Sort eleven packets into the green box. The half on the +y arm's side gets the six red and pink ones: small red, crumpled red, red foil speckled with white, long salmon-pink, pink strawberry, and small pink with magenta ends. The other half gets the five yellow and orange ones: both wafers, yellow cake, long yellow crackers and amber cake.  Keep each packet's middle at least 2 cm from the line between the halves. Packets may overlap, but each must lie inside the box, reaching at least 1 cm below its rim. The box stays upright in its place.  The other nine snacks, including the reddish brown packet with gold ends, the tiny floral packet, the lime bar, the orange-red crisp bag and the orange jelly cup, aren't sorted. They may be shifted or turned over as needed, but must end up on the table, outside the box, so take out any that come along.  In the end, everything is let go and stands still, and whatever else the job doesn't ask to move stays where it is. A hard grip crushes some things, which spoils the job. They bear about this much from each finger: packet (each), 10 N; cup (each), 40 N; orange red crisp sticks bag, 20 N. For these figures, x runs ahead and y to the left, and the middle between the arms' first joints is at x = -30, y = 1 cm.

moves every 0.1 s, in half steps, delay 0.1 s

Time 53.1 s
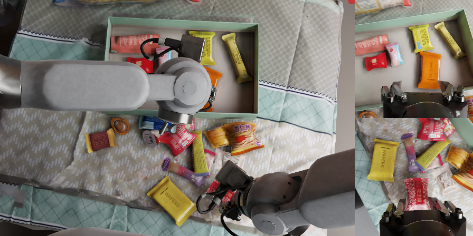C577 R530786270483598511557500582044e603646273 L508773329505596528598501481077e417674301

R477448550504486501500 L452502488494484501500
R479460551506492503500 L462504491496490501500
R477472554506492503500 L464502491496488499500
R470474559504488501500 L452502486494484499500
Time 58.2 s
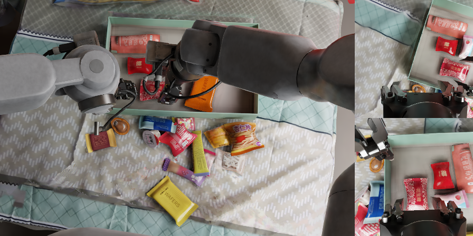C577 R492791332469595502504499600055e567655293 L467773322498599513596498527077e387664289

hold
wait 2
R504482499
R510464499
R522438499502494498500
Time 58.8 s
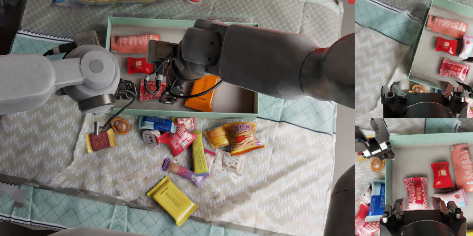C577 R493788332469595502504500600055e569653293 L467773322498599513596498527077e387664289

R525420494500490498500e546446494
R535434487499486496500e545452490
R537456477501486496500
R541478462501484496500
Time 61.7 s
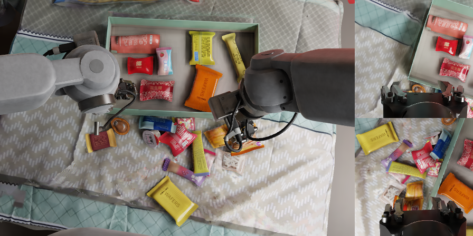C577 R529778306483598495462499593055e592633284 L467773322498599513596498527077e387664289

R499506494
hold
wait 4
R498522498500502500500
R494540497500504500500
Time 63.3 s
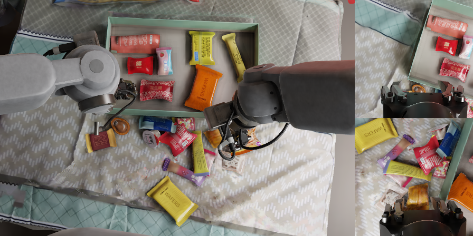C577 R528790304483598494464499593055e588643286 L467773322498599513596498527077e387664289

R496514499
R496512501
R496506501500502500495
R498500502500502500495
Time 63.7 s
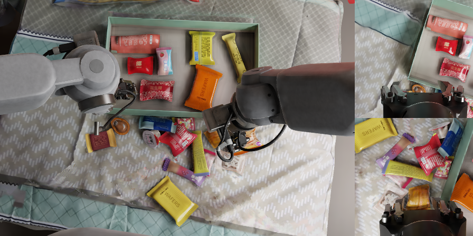C577 R528793304483598494464499593055e587645286 L467773322498599513596498527077e387664289

R498498500500500500495
R498498500500500500495
R498498500500500500495
R498500500500500500495
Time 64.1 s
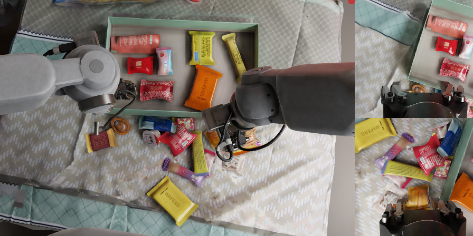C577 R528793304483598495464499593050e587645286 L467773322498599513596498527077e387664289

R498500500500500500495
R498498500500500500495
R500500500500500500508
Re505506495
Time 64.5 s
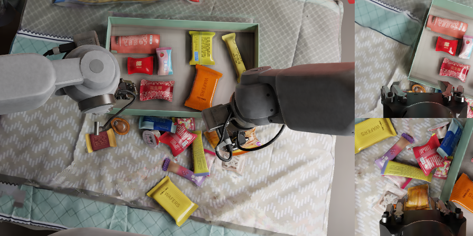C577 R527793304483598495464499593049e587645286 L467773322498599513596498527077e387664289

hold
hold
hold
hold
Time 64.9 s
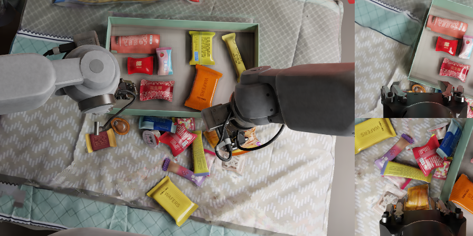C577 R527793304483598495464499593049e588645286 L467773322498599513596498527077e387664289

R495488493
R490474487
R490446497
R496424515
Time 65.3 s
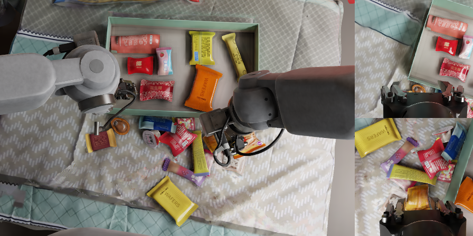C577 R526790301483598493464500593049e589644285 L467773322498599513596498527077e387664289

R499434520
R502442530 L517500492498494500500
R512440541500502500500 L532500483496488499500
R508452543e516476488 L528500486496490499500
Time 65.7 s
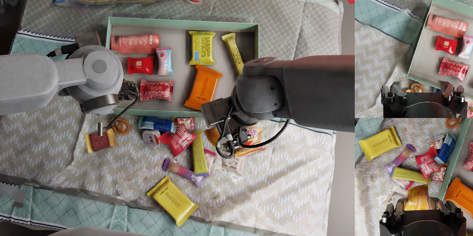C577 R527778303483598493464501593049e592636284 L469773321498599512595499530077e389664290

R511468549e513488490 L532502483496486499500
R518474554 L547500475494480497500
R524480569504502499500 L558500468493478495500
R523482578506504499500 L557500472494478497500
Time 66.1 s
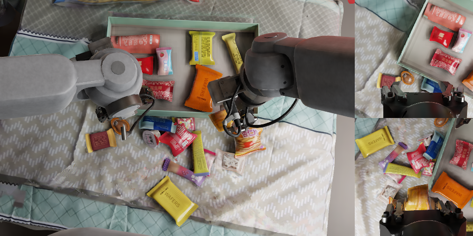C577 R530773312483598493465501594049e593633283 L478773316498600508591498542077e394669292

R522498572 L556502468492478497500
R520508572 L556500470493478495500e532542496
R518530556 L554502470493478495500e529544490
R515548538500504500500e485548508 L558504468493478493500
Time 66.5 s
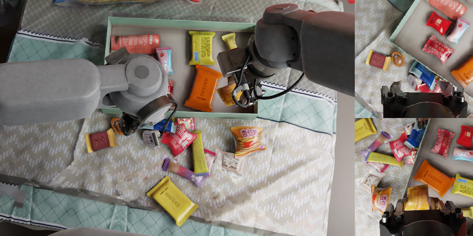C577 R534773325483598495466499594049e591634285 L489773310500600503583498556077e401675293

R509532519e494536501 L534502483497486496500
R504530514 L526506486498488498500
R500534512 L532508483495486497500
R503538506 L535508479495488497500e520536483
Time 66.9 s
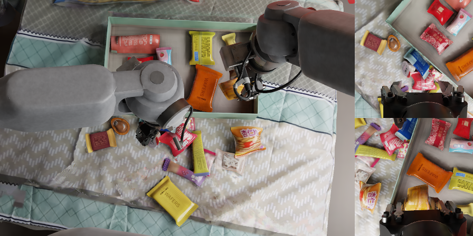C577 R535781329483598495468499595049e588641286 L497773306503600501576497565077e406680292

R505522505 L517506492498492498500e510530483
R503518506 L513512490497492496500
R501520504 L509516495498490498500
R500520500 L509516493498492498500
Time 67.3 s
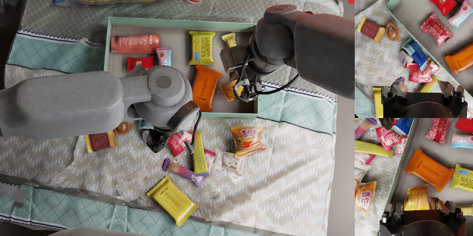C577 R536786330483598495468499595049e586645287 L501775304505600499571497570077e409685289

R500516500 L510512497500494498500
R500516502 L508512497498494500500
R500516500 L510512497498494498500
R502516502 L508512497498494498500e504524481
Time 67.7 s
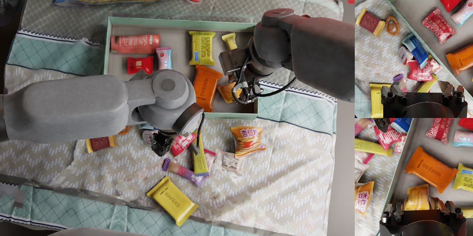C577 R536789330483598495468499595049e585647287 L504777303506600499568497573077e410688288

R500512502 L503510495e503522479
R498506500 L503506495
hold
hold
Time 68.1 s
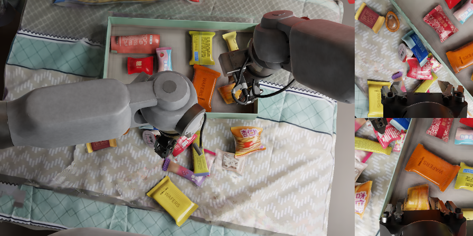C577 R536791330483598495468499595049e584649287 L505779302507600498567497575077e411691286

hold
hold
R500500500500500500514 L500524500
R500500500500500500512 L502548502500504500500
R500496500500500500508 L500562500
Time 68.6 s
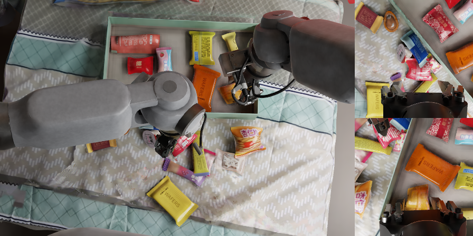C577 R536791330483598495468499595055e584649287 L505782303507600498567496574077e412692285

R502492500 L500564498
R506464503 L499548496e513526478
R511444509 L499530496e507520481
R510440517 L502518498
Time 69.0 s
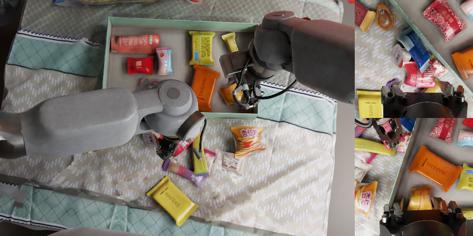C577 R536788329483598494468500595059e586647287 L505792302507600498568497573077e414696282

R505452509 L500508500500500500495
R503460508 L500502500500500500495
R503464510 L500500500500500500495
R503468510 L500500500500500500495
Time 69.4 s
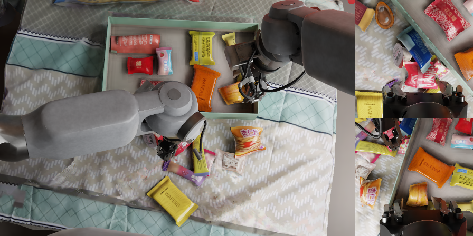C577 R538780329483598494467500595059e589641286 L505794302507600498568497573073e415697281

R505472509 L500500500500500500495
R503474510 L500500500500500500495
R503476510e513492492 L500502500500500500495
R503476510e513492492 L500502500500500500495
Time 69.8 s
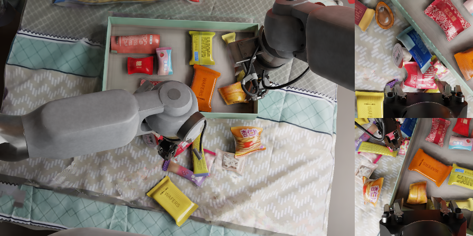C577 R538776330483598494467500595059e590638285 L505794302507600498568497573069e415697281

R503478508 L500500500500500500495
R503484506 L500502500502500500508
R501488510
R501490508
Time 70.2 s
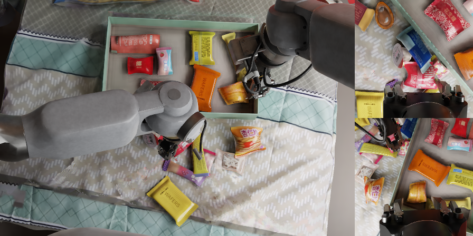C577 R539774330483598494468500595059e592637284 L506794302507600498568497573068e415697281

R501490508
R501490508
R501490510
R501494506
R501496504
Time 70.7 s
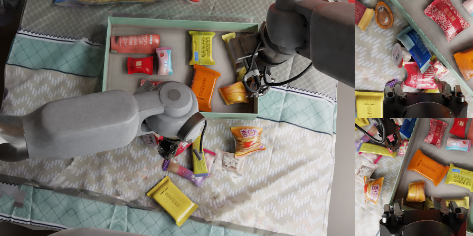C577 R539774331483598495468499595059e592637284 L506794302507600498568497573068e415697281

hold
hold
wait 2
L498496488
L497490476
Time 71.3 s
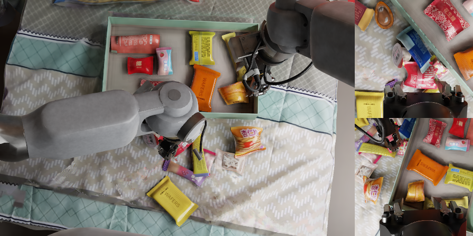C577 R539773331483598495468499595059e592637284 L506794302507600499568497574068e415697281

L496486468
L496484468
L496484468
L498484468
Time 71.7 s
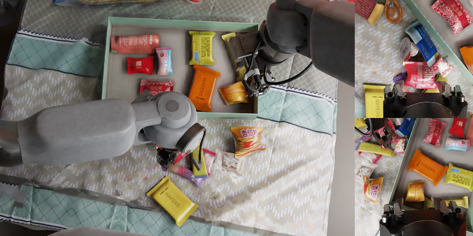C577 R539773331483598495468499595059e592637284 L505791297507600499568496574068e413697280

L499490478
L500474484500508500500
L496456484502514500500
L499466494504510499500
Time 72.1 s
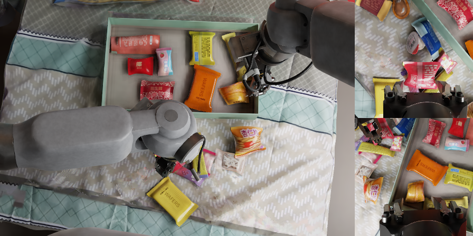C577 R539773331483598495468499595059e592637284 L504787292506600498570497571068e411696280

L500486500
hold
hold
hold
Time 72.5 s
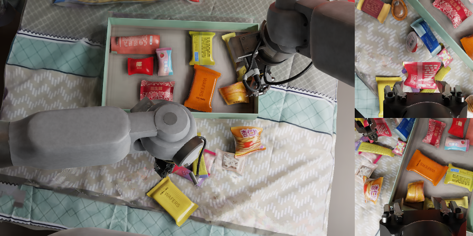C577 R539773331483598495468499595059e592637284 L504785292506600499572496569068e410695281

hold
hold
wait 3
R495500491500512500495 L500492500500504500500
R488500484500526500495 L500482500502510500500
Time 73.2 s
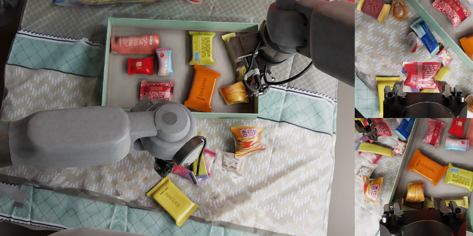C577 R539773331483598496470499595059e592637284 L504784292506600499572496569068e410694281

R480502472498532500494 L497470508504516499500
R475504465498534502494 L492466515506520499500
R474508457498534502494 L484470530506522499500
R476510455496534501494 L477478536506524499500
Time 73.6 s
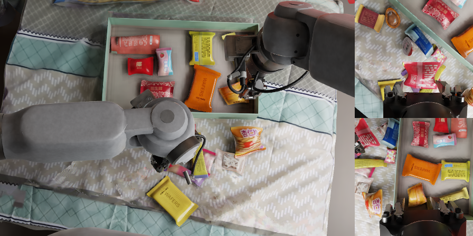C577 R536772328483598501495498600052e597638280 L503778294507600501580494559068e408690284

R472508457496534503494 L473486542508522499500e478454529
R472508459498536502494 L475490542506522499500e478452529
R474508457498536500494 L472492546506524501500
R470508456496534503494e503508495 L472494546508524499500
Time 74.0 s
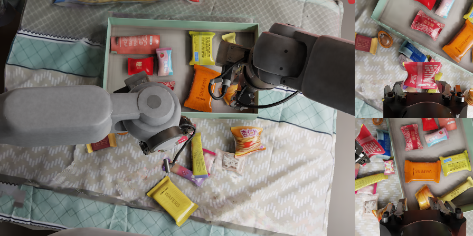C577 R532772323484598506523498597045e601642276 L498775302508600504590491543068e403682289

R472508457496534503494e488480514 L470498546508522499500
R481504466500534498494 L472498544506522499500
R480498472502534498500 L474500546506524497500
R479502465498534500500e496504503 L470500548506522497500
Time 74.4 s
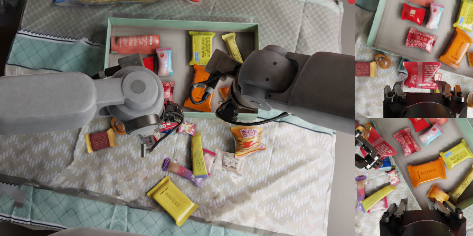C577 R527773317485598510549498587037e600642277 L494775310511599507596488526068e398677290

R477504463498534500500 L468502547506522499500
R479504463498534500500 L470502546506522497500
R474508455496534503500e494518503 L470502545506522497500
R474508459498534502500e486508512 L468502547506522499500
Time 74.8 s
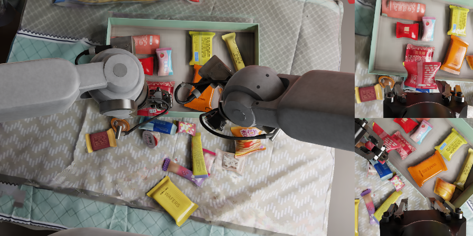C577 R523772312488598514571499570037e601645276 L488775319515598509599485507068e394672290

R477506463500534500500 L472506544506522497500
R477504467500534500500 L472512546505522495500
R474512457496534501500e483526508 L471526538504522497500
R474512459496536501500e481528509 L476536532504522497500
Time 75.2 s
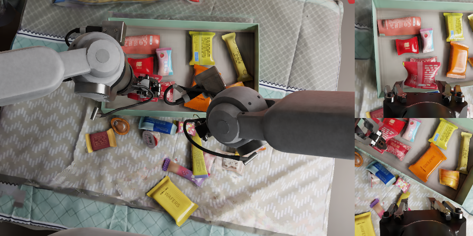C577 R519772307493598518588498548037e598648277 L483776327519598510598482489068e390668289

R479516465498532500500 L482540519502516498500
R479518467496526503500 L485538510502510500500
R484516472496520503500 L492534503500508500500
R489512481498510500500 L500522498e510490513
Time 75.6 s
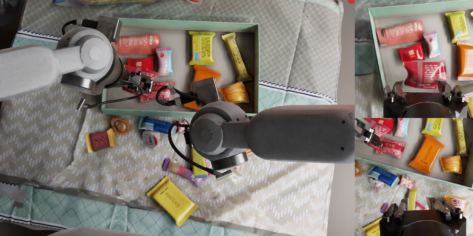C577 R516774302496598518596499526037e596653278 L480783332522597510595481477068e390668289

R492514483498508500500 L500518500e510488515
R492516487498512500500 L500516502
R496516486498512500500 L500518500
R496516486498510500500 L502516500
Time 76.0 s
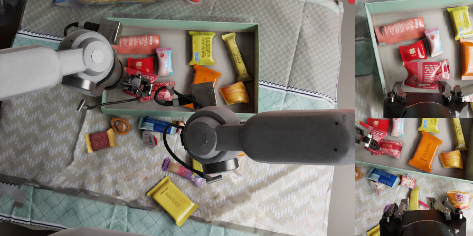C577 R514776301497598519598499518037e594656278 L480786332522597510595481476068e392667291

R496516486498510500500 L502518498e512494511
R494516487498512500500 L502518498e512492513
R496514488498508500500 L500512500
R496510488 L500506502
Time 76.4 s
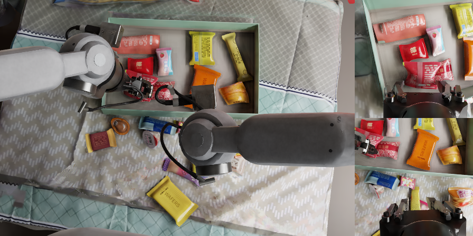C577 R514777301499598519599499511037e593659278 L480789331522597509595481476068e394667293

R499506490 L502502500
R499506490 L502502500
R498506488e501514494
R498506488e501514494
R499504492
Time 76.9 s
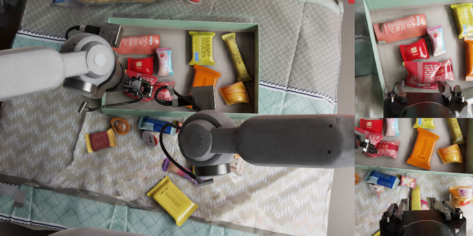C577 R514778300499598519600500510037e593660277 L480790332522597509595481476068e394667293

hold
hold
hold
hold
hold
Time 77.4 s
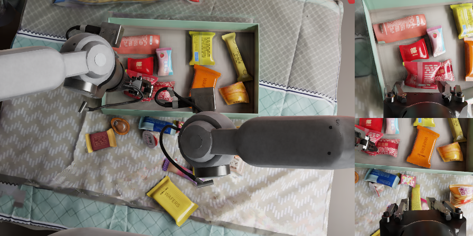C577 R514778300499598518600500510037e593661277 L480790332522597509595481476068e394667293

hold
R499520496500508500500 L500500500500500500514
R499540490500516500500 L500500500500500500512
R499558496498512498500 L500496500500500500508
R501562508 L500492498
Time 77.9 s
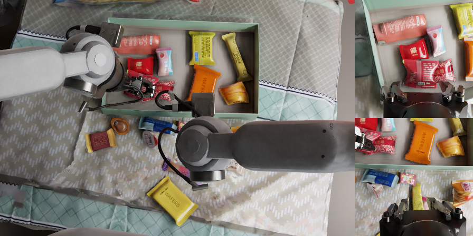C577 R513784298499598518600500504037e592664276 L480790332522597509595481476079e394667293

R506546513 L494468497e486470504
R507530505e497522490 L488448498e476458503
R501518504e499518490 L486450504
R502510502500502500495 L492460497
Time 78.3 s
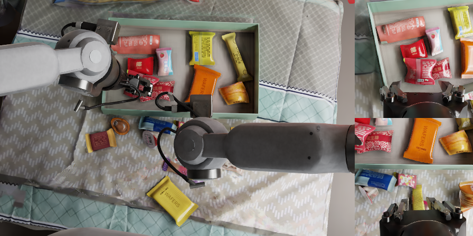C577 R513792300500598518600499503037e589669276 L479784331522597509595481477079e391662293

R503502504502502500495 L494466497
R500500502502500500495 L494470501
R500500500500500500495 L496474503
R500502500500500500495 L496478501e495474505
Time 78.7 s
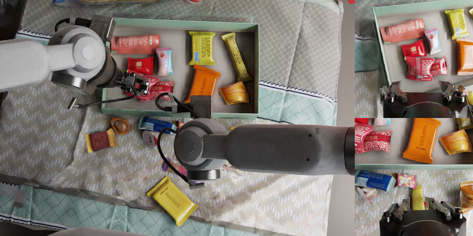C577 R513792300500598518600499502031e589670275 L477778330522597509595481476079e389659292

R500502500500500500495 L496480501e495474507
R500500500500500500495 L494482501
R500500500500500500495 L494482501
R500500500500500500495 L496484501
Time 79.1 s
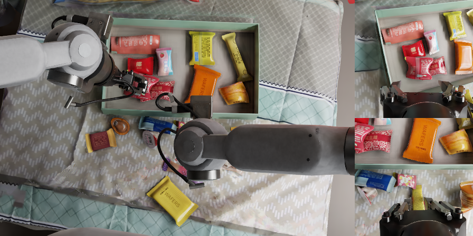C577 R513792300500598518600499502025e589670275 L477775330522597509595480476079e388656293

R500500500500500500495 L498490500
R500500500500500500495 L500494500
R500500500500500500495 L498496502
R500500500500500500495 L498496502
